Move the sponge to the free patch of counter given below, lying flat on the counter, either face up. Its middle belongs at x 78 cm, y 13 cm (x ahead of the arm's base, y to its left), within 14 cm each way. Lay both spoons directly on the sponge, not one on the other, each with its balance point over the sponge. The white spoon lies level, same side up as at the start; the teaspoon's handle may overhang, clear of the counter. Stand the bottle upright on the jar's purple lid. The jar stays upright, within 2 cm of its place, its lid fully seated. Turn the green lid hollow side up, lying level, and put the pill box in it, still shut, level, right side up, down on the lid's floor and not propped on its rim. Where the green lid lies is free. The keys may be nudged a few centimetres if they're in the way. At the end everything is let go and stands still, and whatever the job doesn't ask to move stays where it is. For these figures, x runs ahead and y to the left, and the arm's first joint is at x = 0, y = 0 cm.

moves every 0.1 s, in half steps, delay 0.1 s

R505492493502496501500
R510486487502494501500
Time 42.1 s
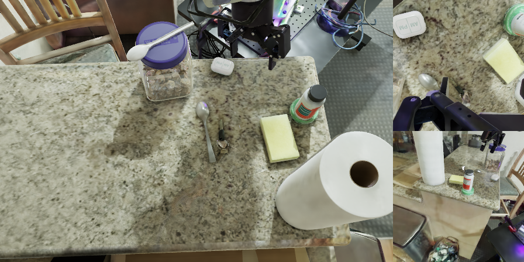C567 R524640346516597480582476448086e559555468

R527490463505482504500
R542496441508472507500
R551510425512460509500
R552520417513454511500
R546530417513450511500
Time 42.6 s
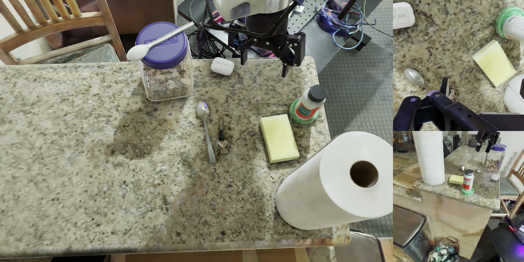C567 R531640340514598484588480457086e558555463

R540534419515448512500
R537538422512448513500
R536538426512448513500
R535544428511448515500
R533550431509448514500
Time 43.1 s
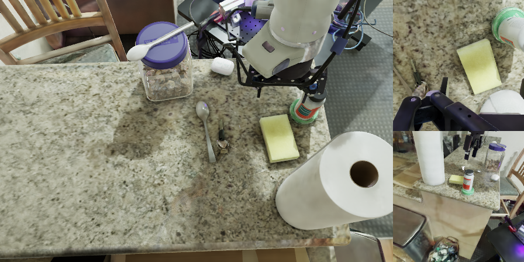C567 R540648327510599493598489484086e553556448

R522536449506462511500
R515538456505466509500
R508536462503470508500
R505536465503472510500
R504530467501476509500
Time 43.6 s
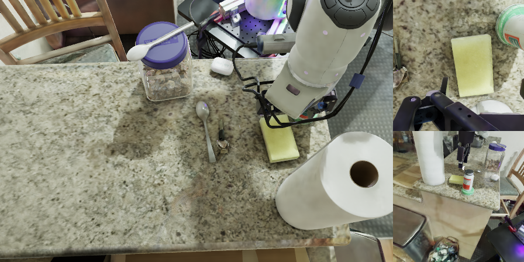C567 R545657321504600500600496506086e550559437

R503528471500480506500
R499524474498484506500
R496520477496486505500
R495518479496488505500
R497514481496488505500
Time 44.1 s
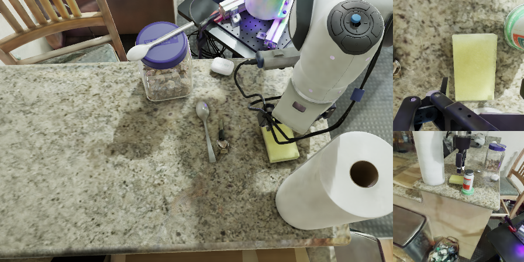C567 R546663319502600502599498514086e549561432

R498514484497490503500
R497514486497492503500
R497514486497494503500
R496510488497496503500
R498506488497496503500
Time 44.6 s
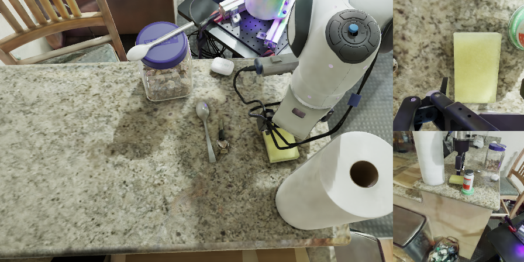C567 R546666318501600502599498517086e548562431

R498502488495496502500
R498500488495496502500
R497498490495496502500
R498500495
hold
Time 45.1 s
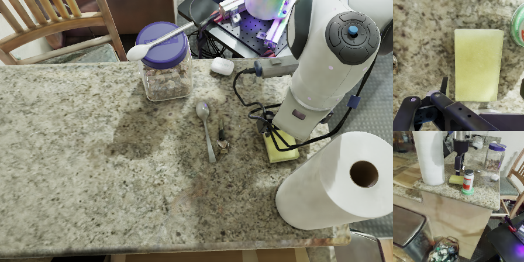C567 R546666317501600501598499518086e548562430

hold
hold
hold
hold
hold
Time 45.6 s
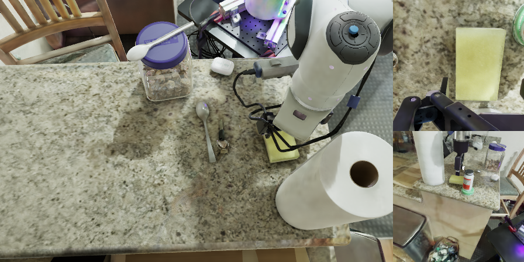C567 R546667316500600500598500519086e548562430

hold
R498518499
R497540497
R497556497
R499568497
R500562496
R498552495
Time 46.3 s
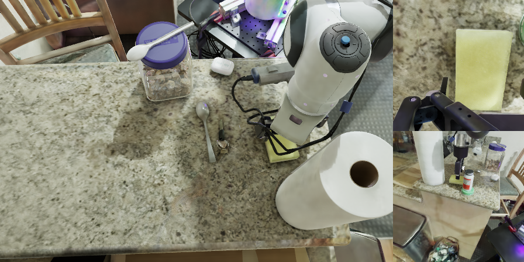C567 R546674316500600500598500520086e548563428

R498536495
R498524495
R497514497
R497508497
R497504497501504503460
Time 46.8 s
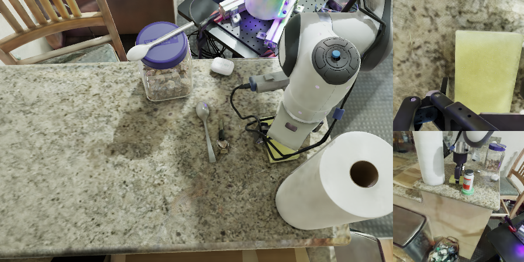C567 R546680316501600500598499520086e547564426

R497502497501504503460
R497502497501504503460
R499502497502504501460
R499502497500504500460
R499502497500504500460
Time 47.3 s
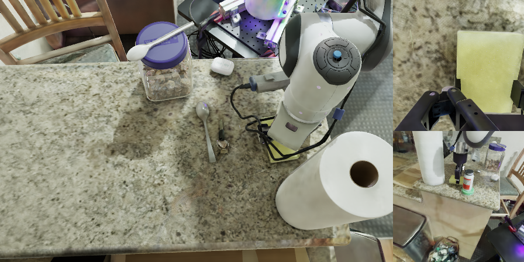C567 R546680316500600500598500520059e547564425

R499502497500502500460
R499500497500500500460
hold
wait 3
R499482497
R501466498
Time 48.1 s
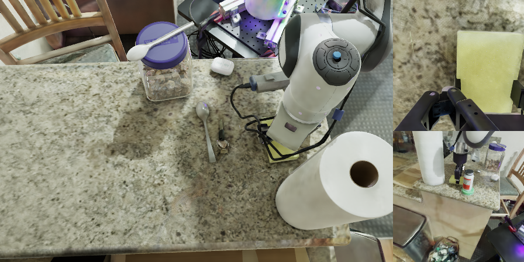C567 R545680316500600500598500519059e547564425

R483436495
R464408499503502499490
R437408501
R421418503
R413436502503500497490
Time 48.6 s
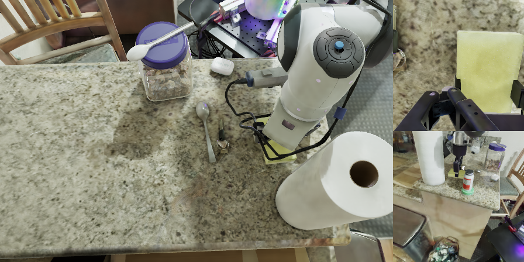C567 R540670312498600498599502517059e546564426

R435458507504498495490
R437470503504498495490
R435476500505498493490
R424480496505498493490
R438484495505498493490
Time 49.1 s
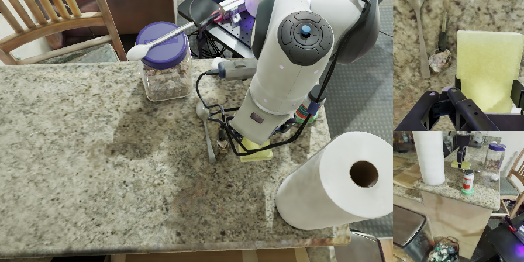C567 R524663311497600498599503514059e544564427

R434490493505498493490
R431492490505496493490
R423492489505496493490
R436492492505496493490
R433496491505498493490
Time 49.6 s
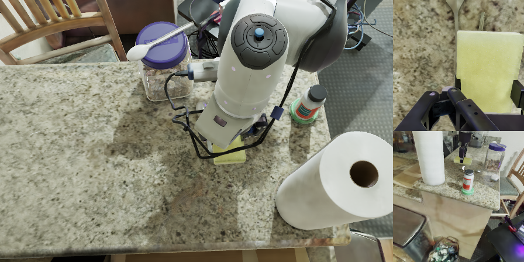C567 R509662309497600498599503512059e539567423

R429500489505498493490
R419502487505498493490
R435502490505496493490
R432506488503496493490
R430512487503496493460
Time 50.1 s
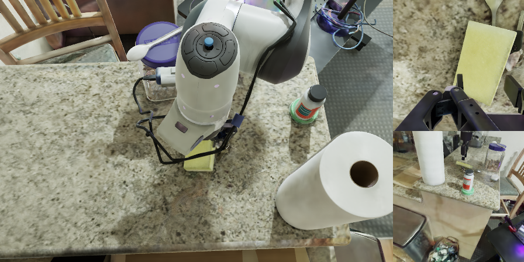C567 R495663306497600499599503510051e534571419

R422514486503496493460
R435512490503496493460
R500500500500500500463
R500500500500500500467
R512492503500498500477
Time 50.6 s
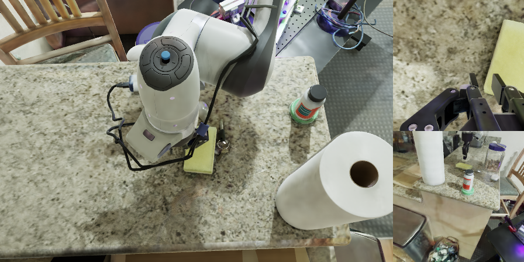C567 R484667304497600499600503509018e529576414

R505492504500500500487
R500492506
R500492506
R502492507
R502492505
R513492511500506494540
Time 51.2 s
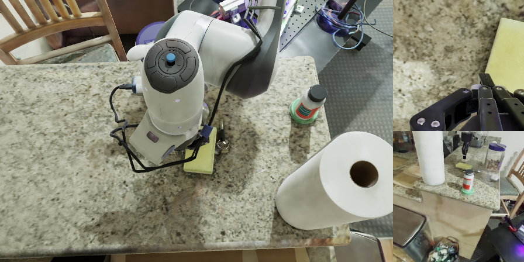C567 R485667304497600500599503510000e530576414

R523492518500512489540
R534492522500516483540
R543492528500518478540
R540494529502514479540
R540494531502514479540
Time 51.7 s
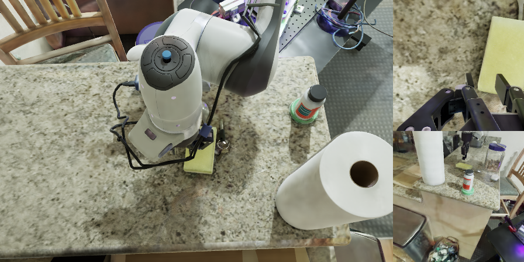C567 R486667304501600499600499502037e530575415

R540494531503512482540
R542496529501512481536
R539496526502510484526
R539494526500510483517
R538494528500510483508
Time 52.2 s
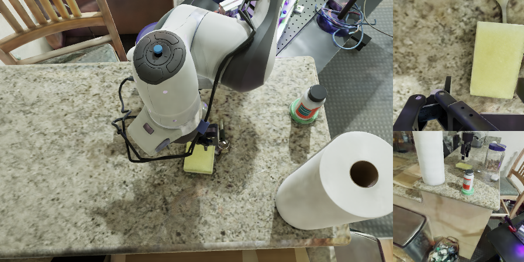C567 R489667306507600499600493495083e530574416

R540494529501510481500
R535494527501508486500
R530494522501504487500
R527494519502502490500
R525494518502502490500
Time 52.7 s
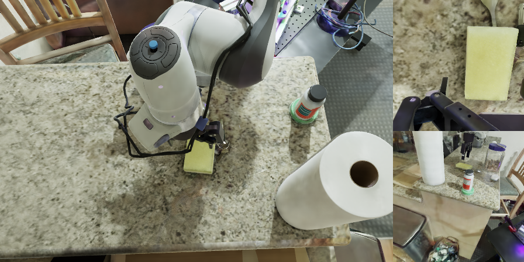C567 R492667308511599498599489491087e530573417

R523494518501502492500
R523494518501502492500
R519494516500500494500
R513494511
R506496507
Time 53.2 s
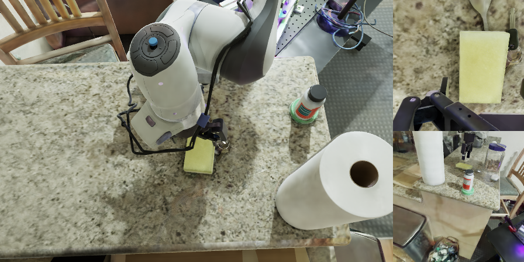C567 R494666309514599498598486490087e530572418

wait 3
R499502497
R497502497
R497502497
R497502497
R497502497
R497502497
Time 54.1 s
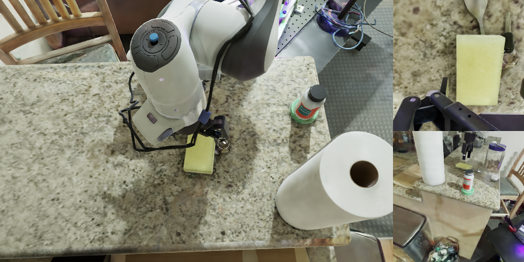C567 R495666310515599499598485490087e530572419

R497502497
R497502497
R500502496
R500502496
R500502496
R500502496
R500502496
R500500496
R500500496
R500498496
R500498496
R504518491
R510536485
R510552485
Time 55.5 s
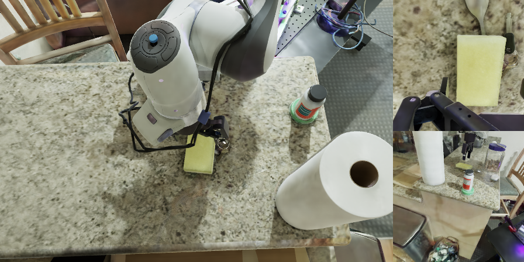C567 R495667310515599499598485491087e530572419

R509562488
R506556496
R504548501
R503534503
R502524505
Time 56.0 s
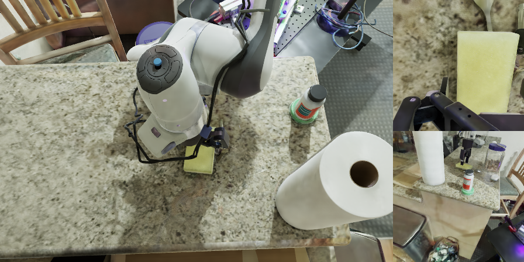C567 R496676308516599499598484491087e529575416

R502514505
R504508506
R503504508500500500460
R503504508500500500460
R503504508500500500460
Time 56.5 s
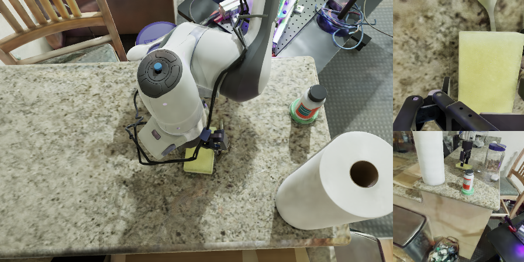C567 R496678308516599499598484491078e528576415

R503504508500500500460
R504502506499500502460
R504502506499500502460
R504500506500500500460
R502498505500500500460
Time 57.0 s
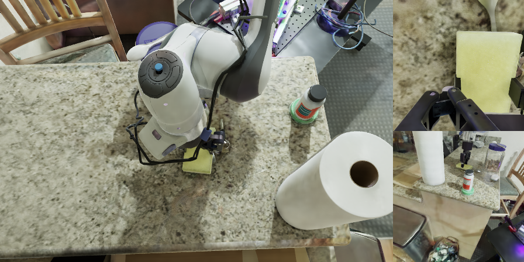C567 R496679308516599498598484491059e528575415

R502498505
R502498505
R500498504
hold
R500484500
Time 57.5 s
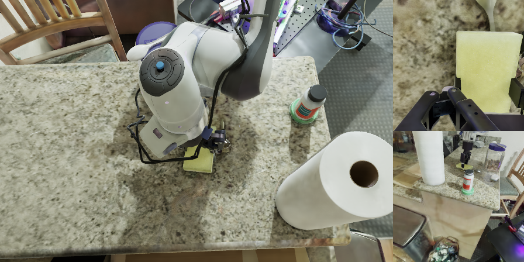C567 R496679309516599498598484491059e529575416

R498472499
R478456496500498504490
R460444493502494507490
R432452488504488512490
R407464485506484517490
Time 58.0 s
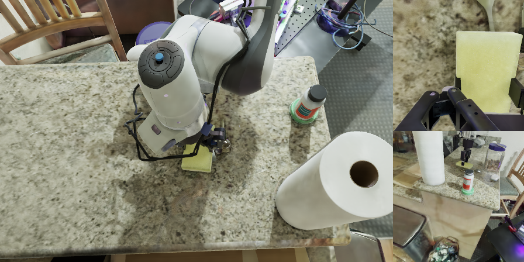C567 R495674308514599497599486492059e529574417

R400482482508484518490
R403504479506486517490
R413520476508488514490
R423528476506490511490
R434524476506492511490
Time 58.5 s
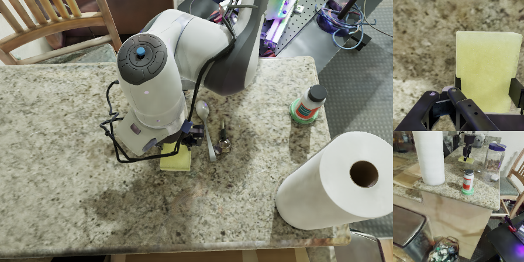C567 R481671307505600498600495500058e527576415

R448524479505494509490
R459524484505494509490
R467522485503496508490
R469522486503496508490
R472518485502498507490
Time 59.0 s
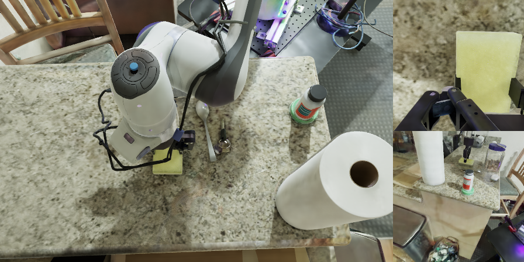C567 R477675306503600499600497504058e525580412

R474518485502498507490
R474520485502498505490
R475520488502498505490
R475516488502500505490
R475510486502500507490
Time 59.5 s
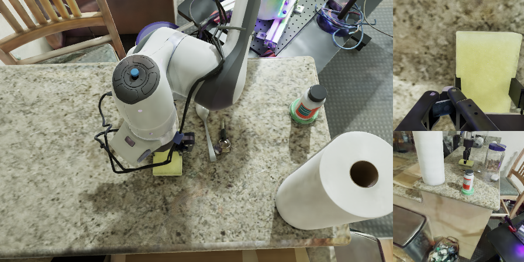C567 R477678306503600500600497504058e524581411

R475506486502500507490
R475504486500500506490
R475504488502500507490
R479504487
R483504489
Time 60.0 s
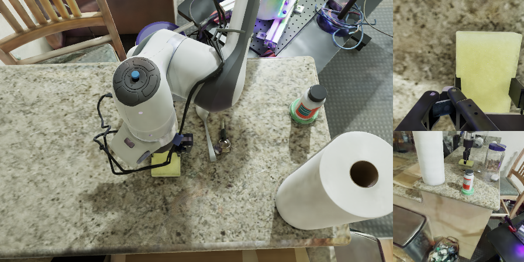C567 R475679305501600500600499505058e524582410

R490504492
R496504499
hold
R504500506
R504500506
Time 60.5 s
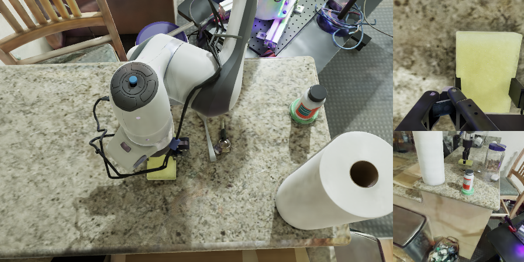C567 R473679303499600499600501505058e523583409

R504500506
R504500506
R504500506
R505500504
R503500503
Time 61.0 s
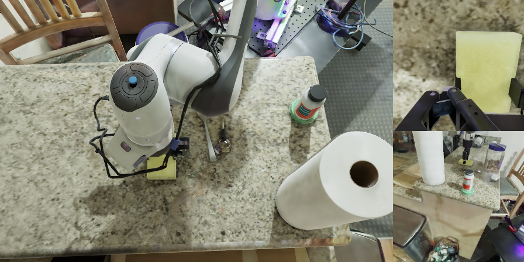C567 R473679303500600500600500504058e523583409

R503500503
hold
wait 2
R504500501500500500529
R502500501500500500529
R502500501500500500529
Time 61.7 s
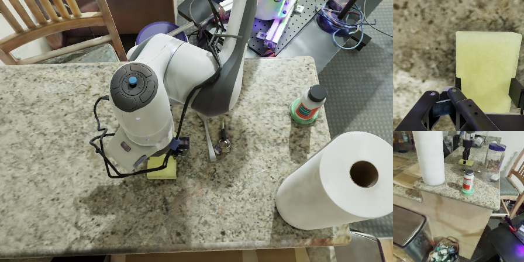C567 R473679304500600501600500504062e523583409

R501498498498500499520
R498496499498500499511
R498496499
hold
hold
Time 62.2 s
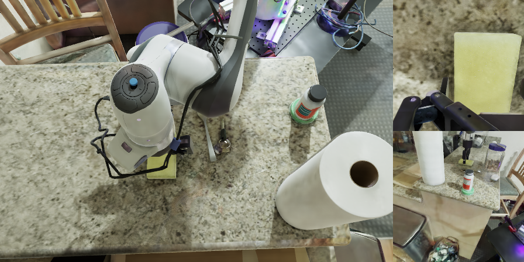C567 R473680304500600501600500504086e523583409

hold
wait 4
R501482498
R503466497
R504432500498508499500
R505404504501516498500
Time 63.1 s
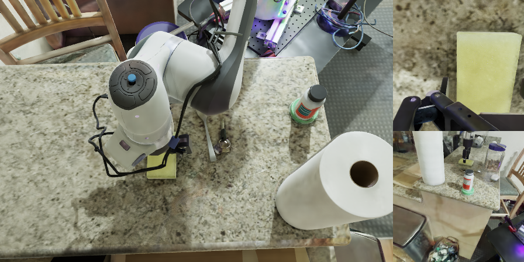C567 R473677304499600500600501504086e523582410

R506376517501530496462
R506358528501540496462
R507360543501548496465
R507368554503552497476
R508384568503554497486
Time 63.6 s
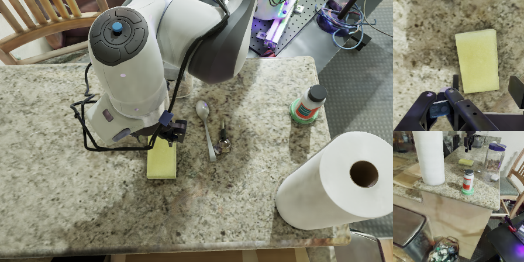C567 R472654307499600499599501484058e526576415

R509396576503554497500
R511410586501554496500
R513422598502556494500
R516432612502556494500
R517440621504556495500
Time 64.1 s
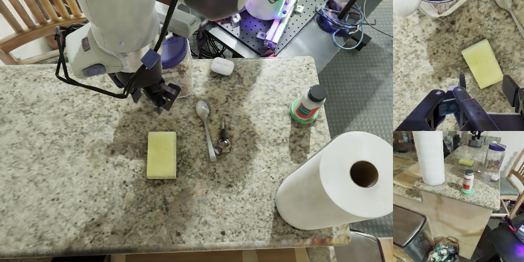C567 R470634320498600499588501453049e531568425

R517452621502550494500
R518462619502546494500
R519472611502540494500
R518484606501536496500
R520492596501530496500
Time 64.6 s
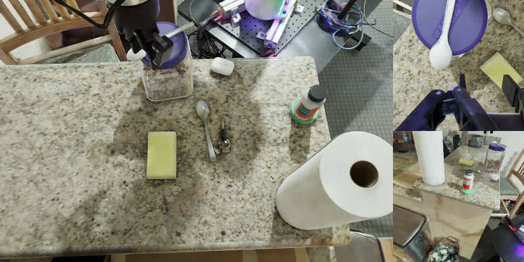C567 R470623339498600500571501430049e537560439

R520498585501526496500
R517500571501520496500
R515504549501514496500
R512510539501512498500
R511516532501510498500
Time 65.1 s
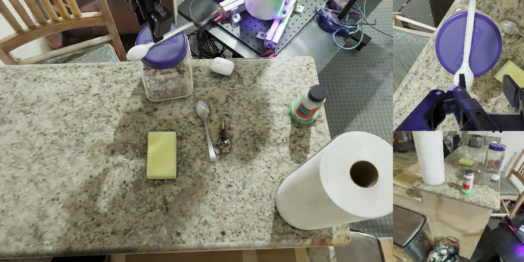C567 R471621351499600500562500421049e542557448

R508518529501510498500
R505516526498510499500
R503514519498508499500
R502516512498506499500
R502520505
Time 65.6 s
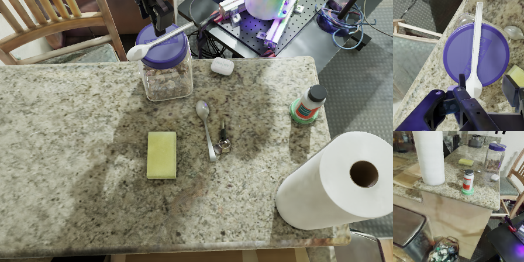C567 R471622356500600501559501419049e544556451

R502524501
R503522499
R501516498
R501510496
R501506496
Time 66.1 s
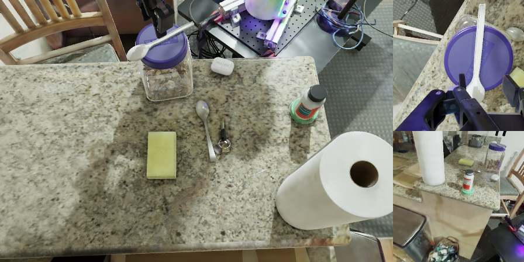C567 R472625357501600501558501419049e544556452

R501506496
R501506496
R503506499
R503504499
hold
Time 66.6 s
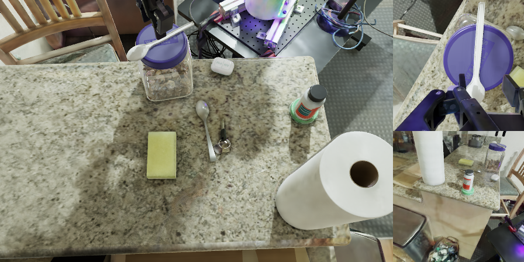C567 R472625357500600501557500418049e544556452

hold
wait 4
R499506502
R501512503
R500516504500502500500
R500520504
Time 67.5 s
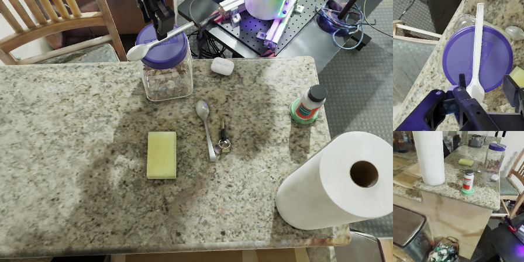C567 R472626357501600500557500418049e545556452

R500514504
R500514504
R500514504
R500516504
R500518504
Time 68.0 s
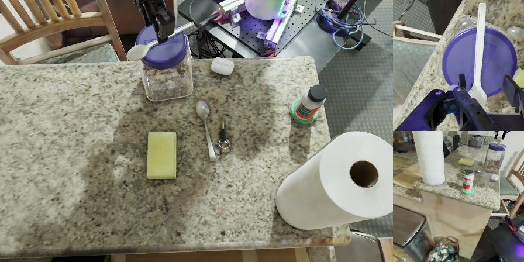C567 R472629357501600500556500417049e545556452

R500514504
R500514504
R501514503
R499516502
R499518502
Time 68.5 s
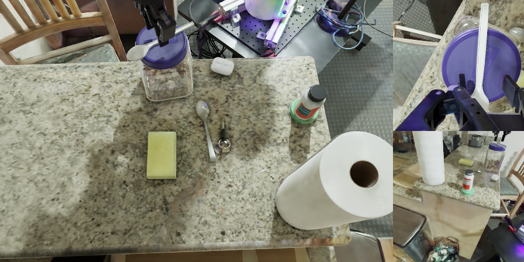C567 R472632357501600500556500417049e545556453

R499512502
R499512502
R499514502
R499514502
R499514502
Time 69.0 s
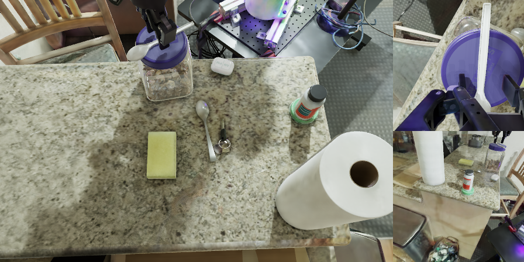C567 R472635358501600500556500417049e545556453

R500512500
R498512499
R498510499
R498512499
R498512499
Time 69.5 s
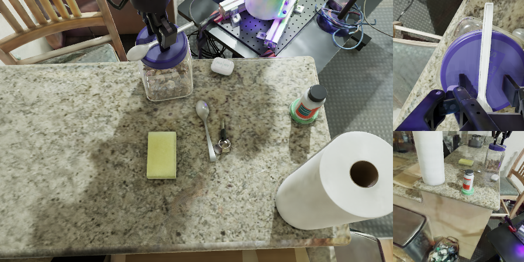C567 R472637358501600500556500417049e545556453

R498514499
R500518500
R500520500
R500524500
R500528500
